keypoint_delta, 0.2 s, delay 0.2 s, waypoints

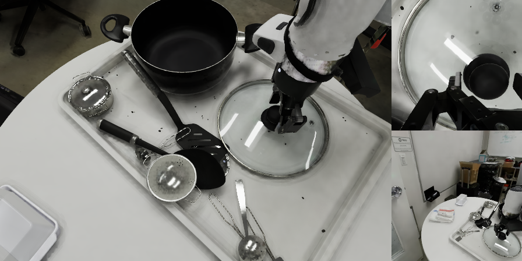R 167 481 282, -1 100 0, 4 0 -100, 67. Camera 536, -1 89 46, 100 1 0

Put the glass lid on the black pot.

R500499500502500504501500495
